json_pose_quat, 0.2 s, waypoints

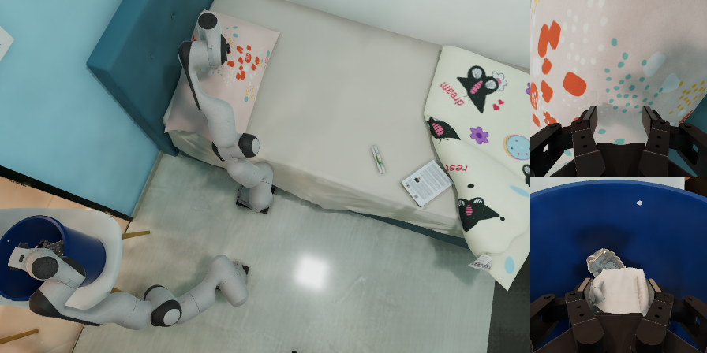R -711 -373 459, -64 -5 -76, -8 100 0, 60. L -354 680 481, -14 23 -96, -87 -50 0, 51. Camera 151 -154 1742, -9 27 -96, 95 31 0
{"right": {"position": [-0.711, -0.373, 0.459], "rotation": [0.344, 0.040, -0.938, 0.014], "gripper": 0.060}, "left": {"position": [-0.354, 0.680, 0.481], "rotation": [0.068, -0.857, 0.497, 0.119], "gripper": 0.051}}

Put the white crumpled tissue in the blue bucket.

{"right": {"position": [-0.711, -0.373, 0.458], "rotation": [0.341, 0.040, -0.939, 0.015], "gripper": 0.081}, "left": {"rotation": [0.070, -0.856, 0.498, 0.122]}}
